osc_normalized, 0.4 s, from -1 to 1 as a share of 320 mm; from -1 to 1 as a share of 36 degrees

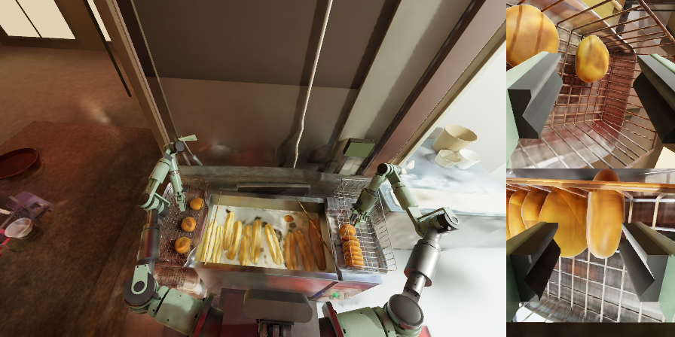R 472 -483 343, -45 19 -87, 89 3 -45, 41. L 461 471 367, -65 -28 -71, -65 -29 71, 47. Camera -71 62 1357, 66 3 -75, 8 -100 2

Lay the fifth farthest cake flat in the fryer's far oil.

[0.008, 0.013, -0.052, -0.006, 0.028, -0.011, -0.13, 0.000, 0.000, 0.000, 0.000, 0.000, 0.000, -0.27]
